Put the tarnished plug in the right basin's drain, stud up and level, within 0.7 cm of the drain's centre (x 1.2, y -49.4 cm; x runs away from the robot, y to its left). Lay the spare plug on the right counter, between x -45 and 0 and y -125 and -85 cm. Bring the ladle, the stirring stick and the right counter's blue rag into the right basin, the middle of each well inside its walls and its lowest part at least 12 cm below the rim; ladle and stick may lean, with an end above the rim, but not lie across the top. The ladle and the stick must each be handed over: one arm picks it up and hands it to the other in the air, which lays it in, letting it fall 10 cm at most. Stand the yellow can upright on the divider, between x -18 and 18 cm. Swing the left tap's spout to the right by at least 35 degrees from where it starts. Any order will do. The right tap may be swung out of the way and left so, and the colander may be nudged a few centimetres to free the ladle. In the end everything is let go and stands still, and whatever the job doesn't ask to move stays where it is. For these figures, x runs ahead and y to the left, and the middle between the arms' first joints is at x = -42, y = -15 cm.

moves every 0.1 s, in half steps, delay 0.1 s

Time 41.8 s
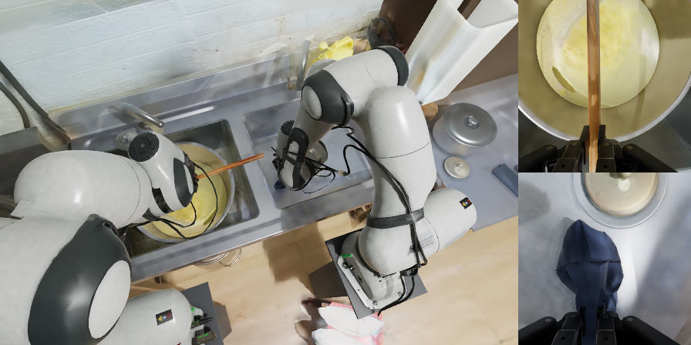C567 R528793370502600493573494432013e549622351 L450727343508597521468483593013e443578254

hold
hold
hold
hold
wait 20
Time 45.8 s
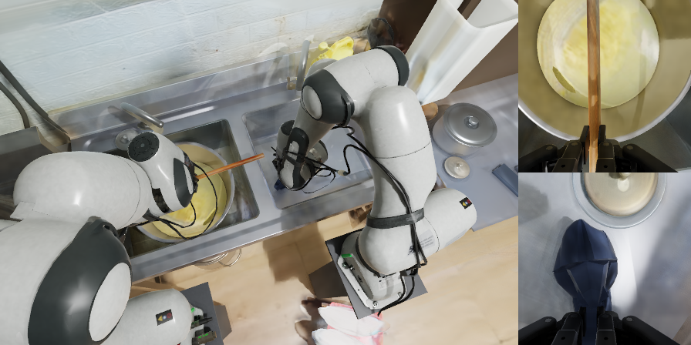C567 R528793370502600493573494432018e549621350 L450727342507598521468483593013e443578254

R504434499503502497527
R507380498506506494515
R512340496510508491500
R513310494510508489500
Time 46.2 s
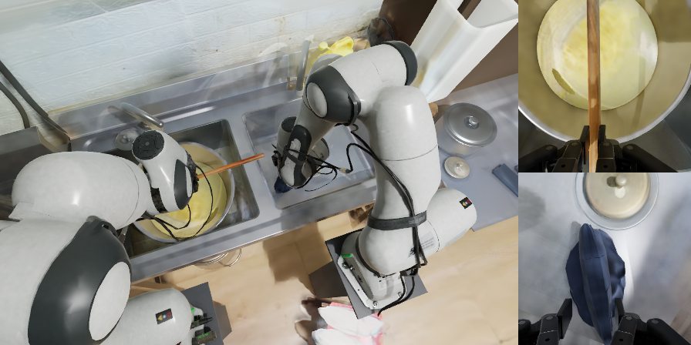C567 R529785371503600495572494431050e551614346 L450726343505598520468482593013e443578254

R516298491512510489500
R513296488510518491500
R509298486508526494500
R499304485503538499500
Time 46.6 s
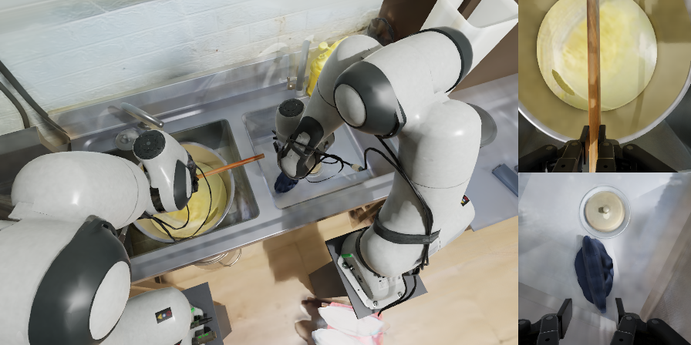C567 R530757371509600500568494427050e558592327 L450726343504598520469482593013e443578254

R489308483501548504500
R471312481497556508500
R454316480496560511500
R415346470493554513500
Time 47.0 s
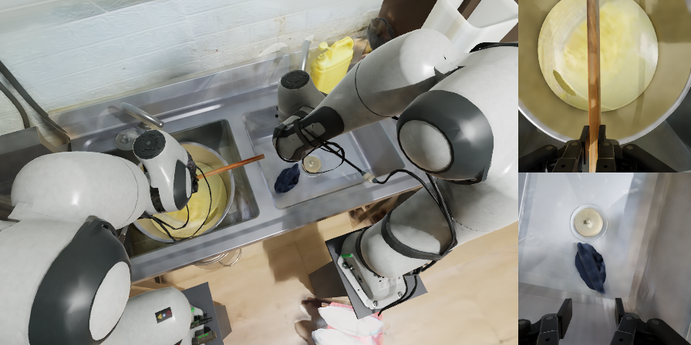C567 R531728369510599497548493413050e571579303 L450726342504598520469483593013e443578254

R378374466493546513500
R340426461494528511500
R317470459492514510500
R307500458490506509500
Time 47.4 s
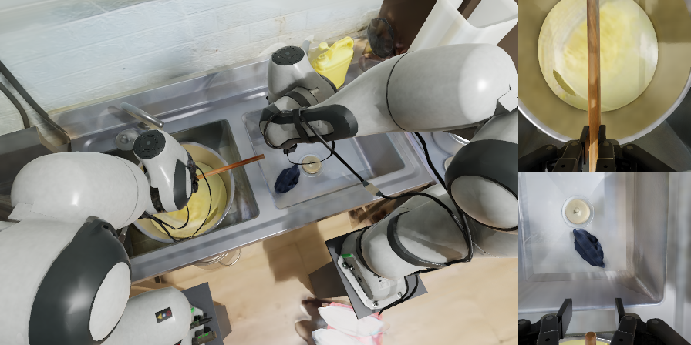C567 R518709362505600496529494404050e578576290 L450726342504598520469483593013e443578254

R304518461489502507500
R303530465487502506500
R302536467487502506500
R332564471487502506500
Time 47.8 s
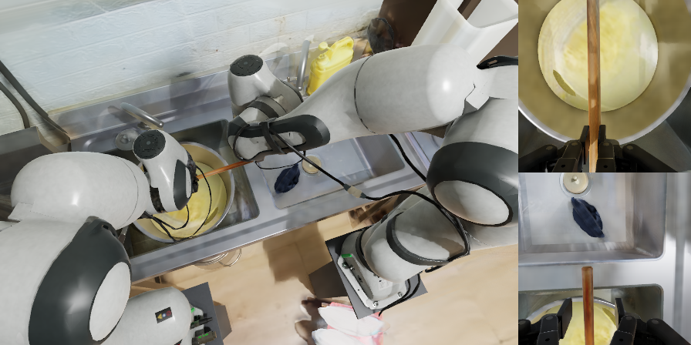C567 R495709354504600495528494404050e571577294 L450726342504598520469483593013e443578254

R362588477487502506500
R403602487489502507500
R431608497494502506500
R447580505495502507500
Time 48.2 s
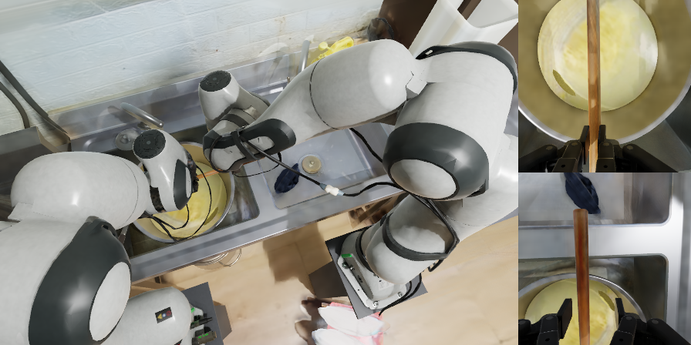C567 R481718349504600491529491405050e560581303 L450726343504598520469483593013e443578254

R455548508498502506500
R456522510498502506500
R457508513500502506500
R458506511500502506500
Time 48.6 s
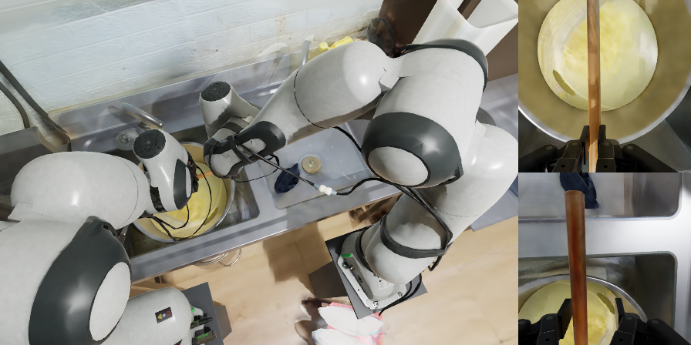C567 R479726349503599490528489405050e556584307 L450726343504598520469483593013e443578254

R461508510
R466512507
R475514504
R486514504
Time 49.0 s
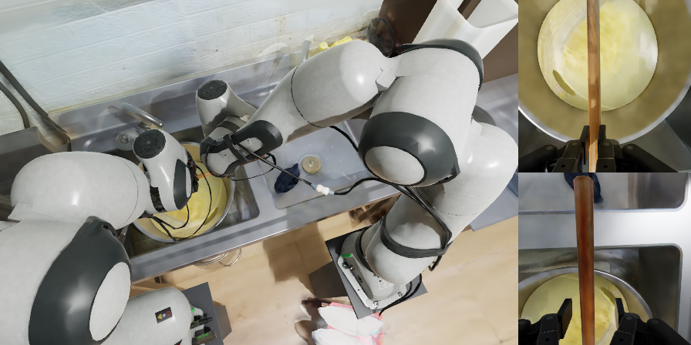C567 R476725350502600490528490405050e554585308 L450726343504598520469483593013e443578254

R495508502
hold
R503494499
R503492497
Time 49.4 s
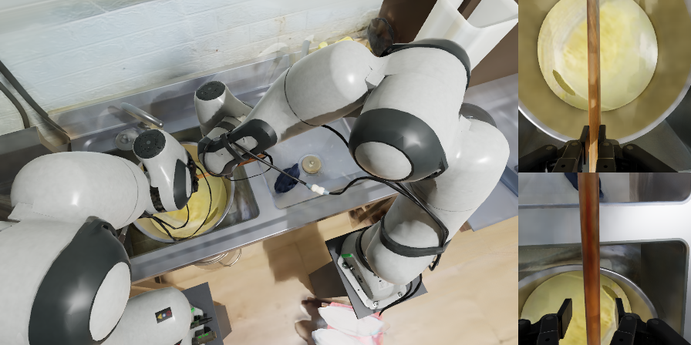C567 R474727350501599489527490404050e552586310 L450726343504598520469483593013e443578254

R503492497
R505492498
R505492498
R504492499
R504494499
R507494498
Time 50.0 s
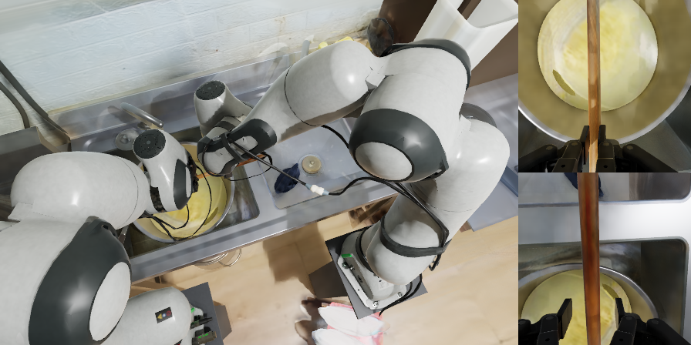C567 R474727350501599489527490404050e552586310 L450726343504598520469483593013e443578254

R507496498
R508500496
R508500496
R508502496
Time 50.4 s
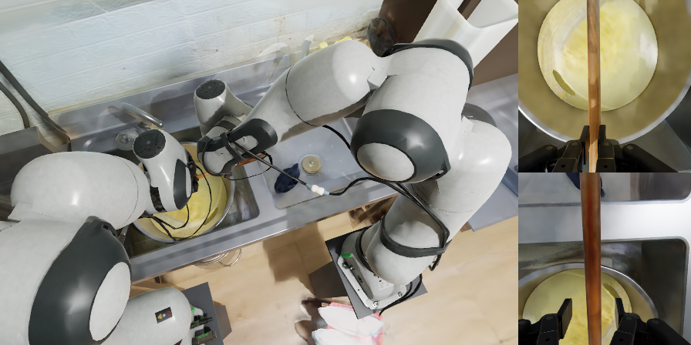C567 R474726350500599490528490404050e553586309 L450726343504598520469483593013e443578254

R505500498
hold
R501500498500500500460
R500500500500500500460
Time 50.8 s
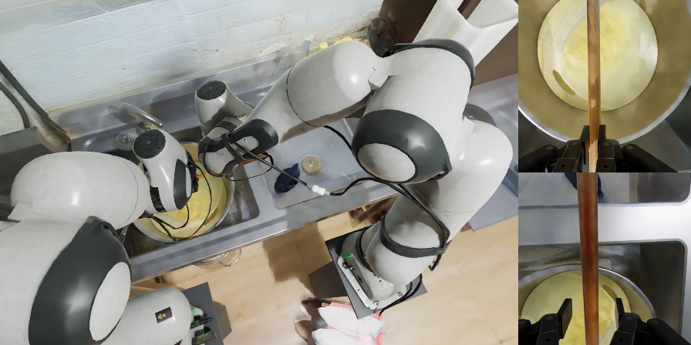C567 R474727350501599490528490405049e553585309 L450726343504598520469483593013e443578254

R500500500500500500460
R500500500500500500466
R500500500500500500481
R500500500500500500484
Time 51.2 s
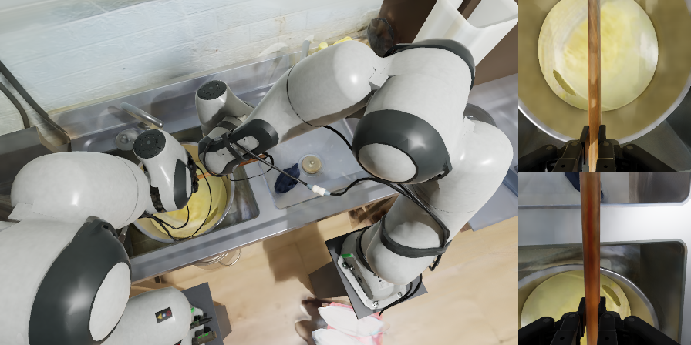C567 R475727350501599490528490405016e553585309 L450726343505598520469483593013e443578254

R500500500500500500484
R500500500500500500484
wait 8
L500502500500498500523
L500502500500498500523
L500502500500500500523
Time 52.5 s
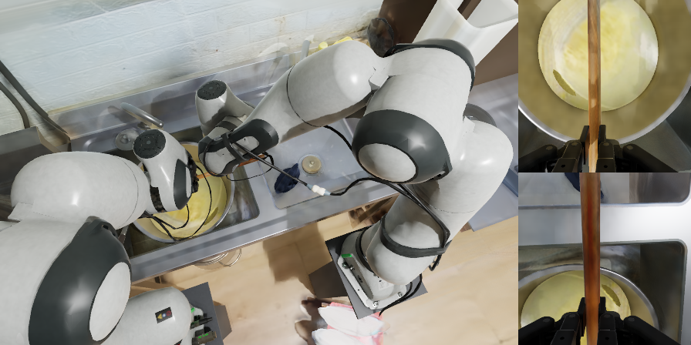C567 R475727350501599490528490405016e553585309 L450726343505598520469483593018e443578254

L500502500500500500512
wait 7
L496470492500502500500
L492440487500504500500
R528500510 L465424473496524501500
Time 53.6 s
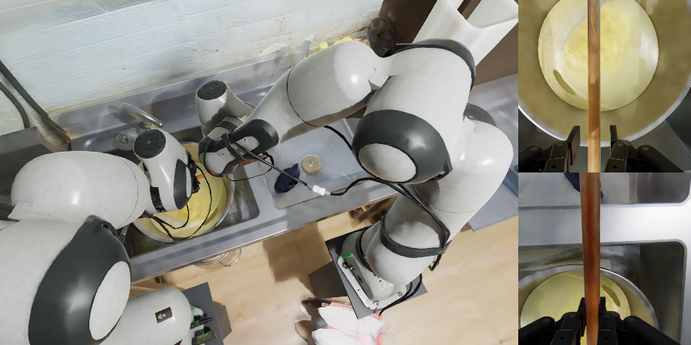C567 R475727350501599490528490405016e553585309 L450726343505598519468483593036e443577253

R559500520 L442412461490544503500
R606500537 L424426457489560502500
R644498550500498500490 L422446458487566502500
R667494556502496501490 L425468459485570501500
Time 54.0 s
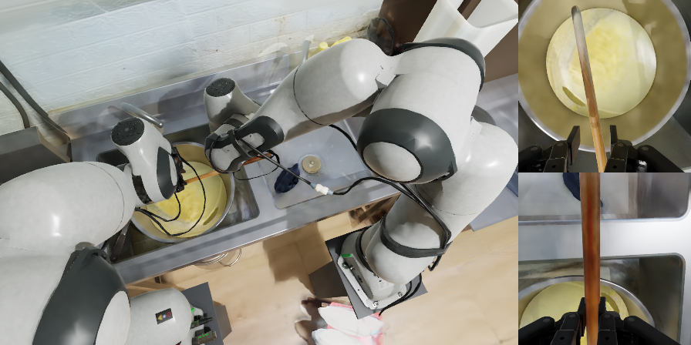C567 R483727353502599488528489405016e556584308 L441719339506599512488488599036e444576244

R673492556502494501490 L427484462483574500500
R672490554503488503490 L423490465482574502500
R667490550503486503490 L423494467482574502500
R665490549503482503490 L426500468480574504500
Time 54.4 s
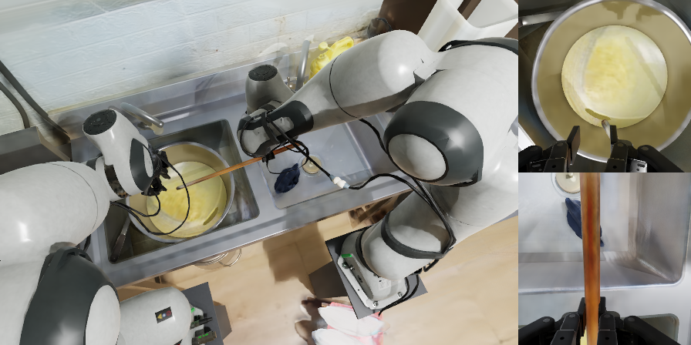C567 R509726362503599488533487406016e566580305 L428717333506600502524497597036e442576242

R665490549501480503490 L430508469477574505500
R664488551502476501490 L435514469474572508500
R666488554503474499490 L439518468473570510500
R670488553501474496490 L445522468472570514500
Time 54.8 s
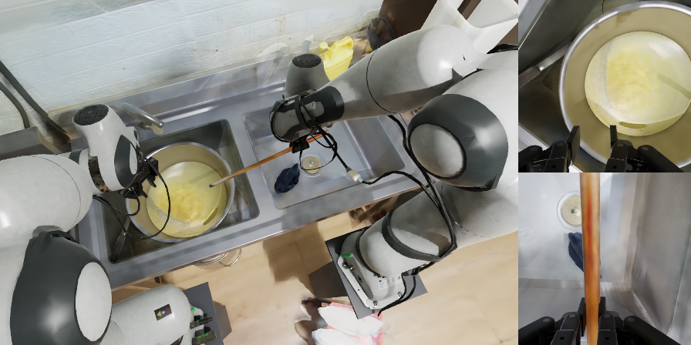C567 R533725370502599487542488410016e574578302 L416718328498600490556509582036e440576245

R673486552502474494490 L449522465473568516500
R675486551500474494490 L454524463472566520500
R675486551500472494490 L459526460471566522500
R665510549500474494490 L464528458470564526500
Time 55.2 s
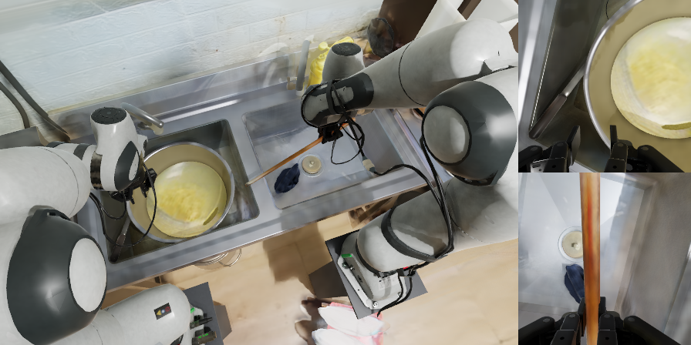C567 R558724378504599488553488416016e579577302 L407723323481596481578526557036e437577251

R657534548500474494490 L472532454471562528500
R613586541500480494490 L475534449472560532500
R572638536501486492490 L476534447473558535500
R538680526500492489490 L477534445473556535500
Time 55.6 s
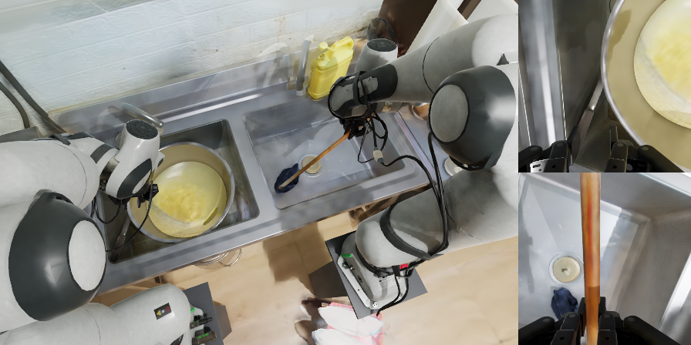C567 R579727382504599489561489421016e582579306 L401728318459589479586545525036e435578256

R517706519499494491490 L476534447473556535500
R510712514496496494490 L476532447475554536500
R505710517494496500490 L475532449474554538500
R507706517492496504490 L474538448474556539500
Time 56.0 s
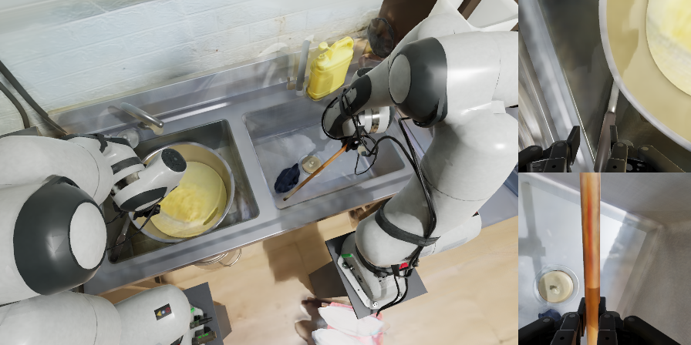C567 R582752382508599489562487423016e577589328 L397734312438577485578562493036e433580263

R507704517493498508490 L474546448475556540500
R507690517492500510490 L474566453480546533500
R505674515492500512490 L475584455482534528500
R501646515493500513490 L476590464488520517500
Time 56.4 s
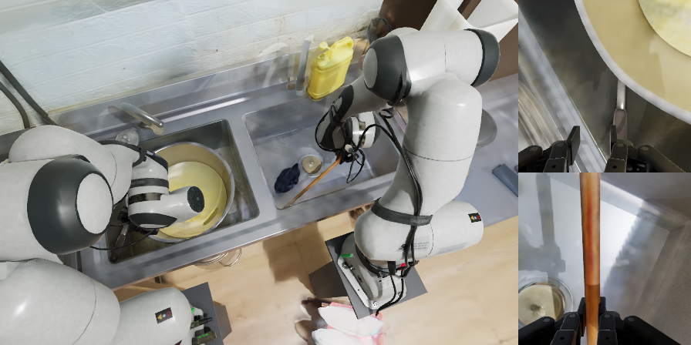C567 R583778382505599485563485424016e577607349 L393742306423564498560572466036e431586275

R497624516494500511490 L475588474492508512500
R493584513497500508490 L478560490495502509500
R492554512 L483528500497500508500
R489532507 L487504508497500508500
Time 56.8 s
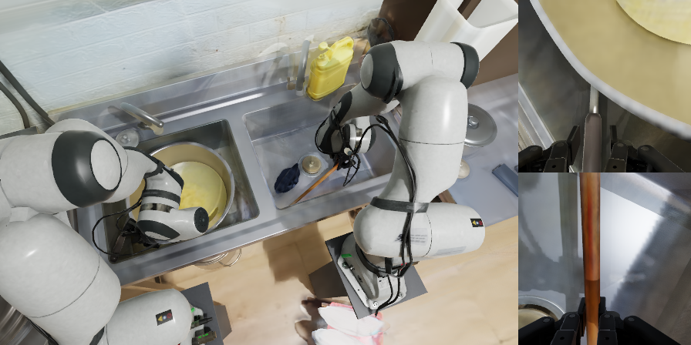C567 R584793383502598481564484425016e581621358 L391755301421561500556572460036e426597289

R490520505 L488486509500502506500
R491518501 L489478507500502506500
R494518498 L489478502499502508500
R496518499 L490480503500502506500
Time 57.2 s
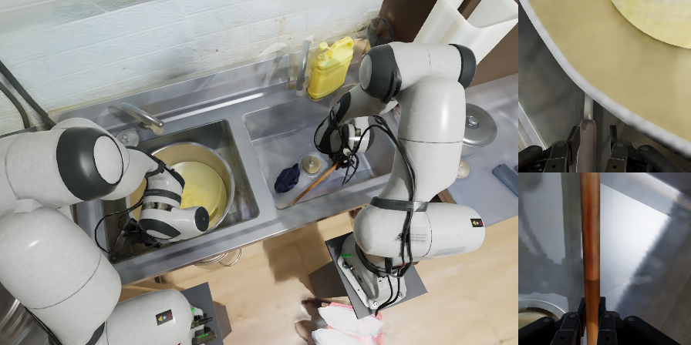C567 R583794384501598481564485425016e581623359 L391757301420561499556573460036e425599292

R498516499 L493482502
R500512500 L496486499
R502508501 L497488497
R499502502 L497488497
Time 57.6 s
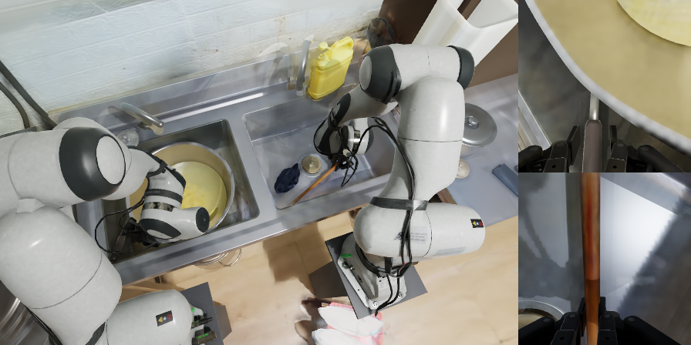C567 R583796383500598481564486425016e582624360 L390756302419559500554574459036e426599292

L500490494
R497496501 L501494492
R500496500 L501496490
R501496498 L503498492
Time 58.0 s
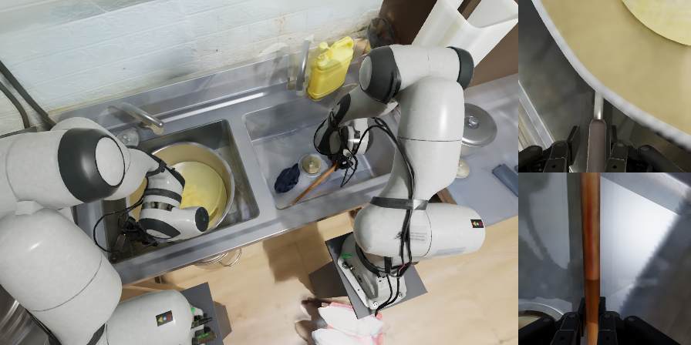C567 R583797384500598482564486425016e582625360 L389755302419558501553574460036e426598291

R501496498 L502500494
R501496498
R501496498
R501496498
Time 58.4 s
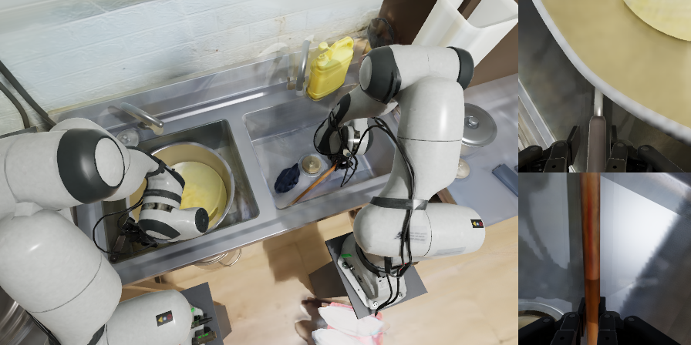C567 R583797384500598482564486425016e582625360 L389754302419558500553574459036e426598291

R501496498
R501496498 L504502501
R501496498 L504502501
R501496498 L503502503
R501496498
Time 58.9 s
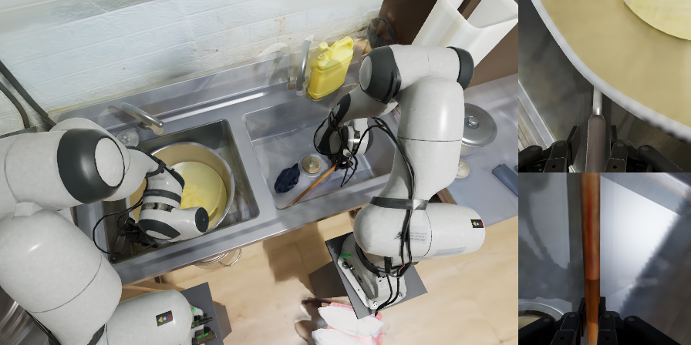C567 R583797384500598482564486425016e582625360 L389755301419558500553574459036e426598291

R501496498
R501496498500500500534 L491508501
R501496498500500500534 L480514497
R501496498500500500534 L470520494
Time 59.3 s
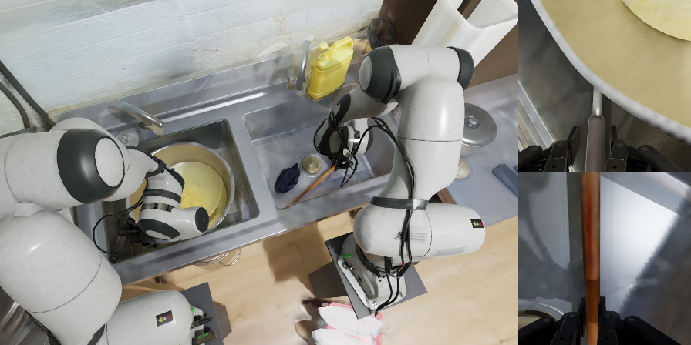C567 R583797384500598482564486425020e582625360 L389755301419559500554574459036e426598291

R501496498500500500526 L462526493
R501496496500500500514 L458534494
R501498496 L458540494
R501498496 L468540493
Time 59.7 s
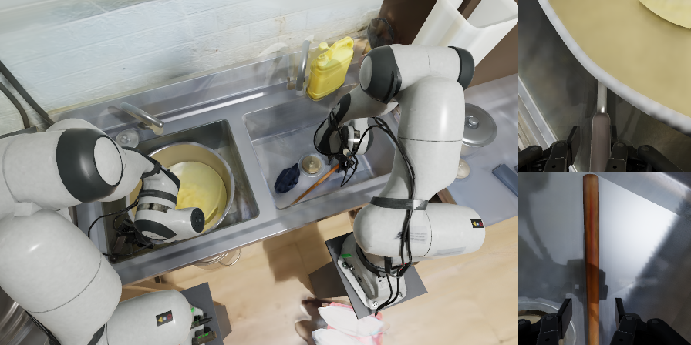C567 R583796384500598482564486425050e582625360 L385754300418558499553574459036e425598291

L479538495
L484536499
L489534502
L490532503
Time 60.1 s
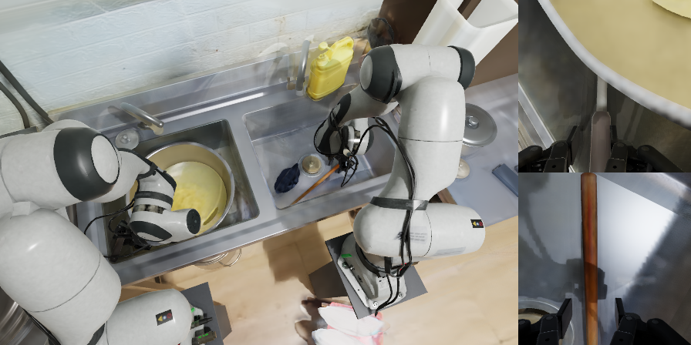C567 R583796383500598482564486425050e582624360 L383755299419558498554574459036e424599291

L490532503
L491530501
L492526497
L497518497
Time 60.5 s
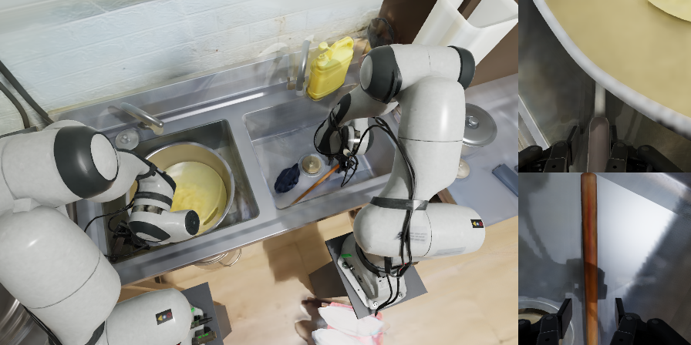C567 R583796383500598482564486425050e582624360 L382758300419559500554574459036e422600292

L499508497
hold
L501492503
L501490504
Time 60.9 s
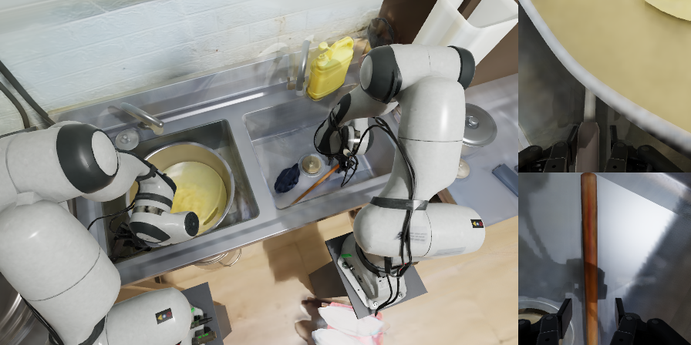C567 R583796383500598482564486425050e582624360 L382761299419559499554573459036e421603294

L503490503
L503490503
L503490503
L503492503
L503492503
L503492503
L503492503
L502492501
L501492498
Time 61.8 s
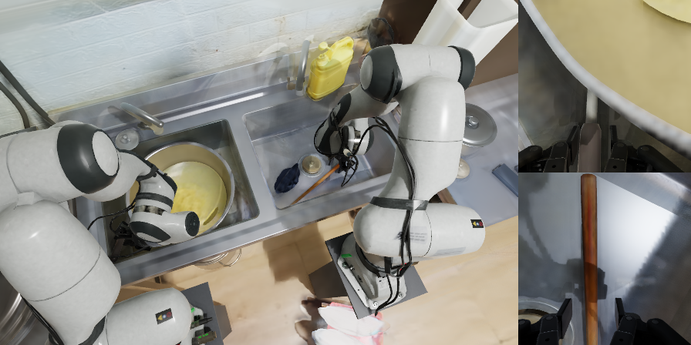C567 R583796384500598482564486425050e582624360 L382760300419559500554574459036e421603294

L499494496
L500496494
L501498492
L501498492
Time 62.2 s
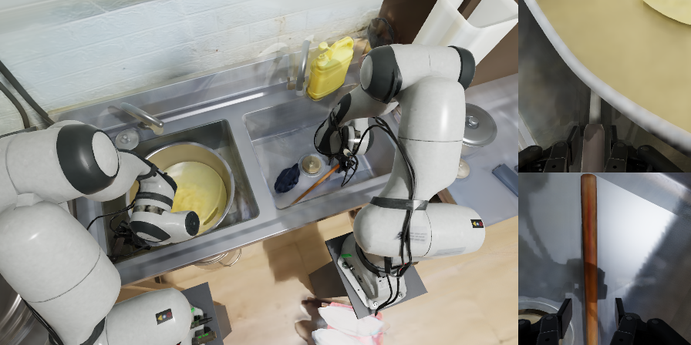C567 R583796384500598482564486425050e582624360 L382760300419559500553574459036e421602294

L499500496
L501500498
hold
hold
R492468497 L500500500500498500464
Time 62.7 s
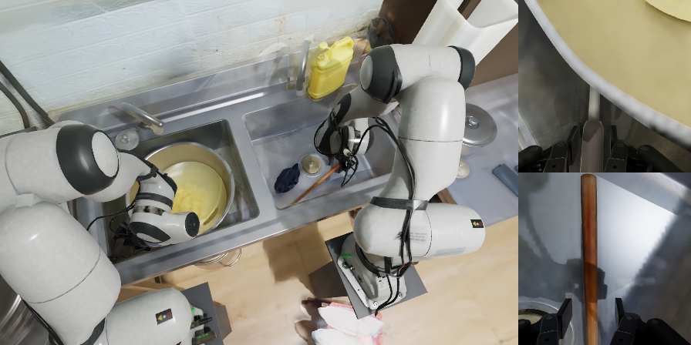C567 R583796384500598482564486425050e582624360 L382759300419559500553574459036e421602294

R485436495 L500500500500498500464
R472382490 L500500500500500500465
R458340481499502502500 L501504498500498500477
R443310469499506504500 L499478502493494491477
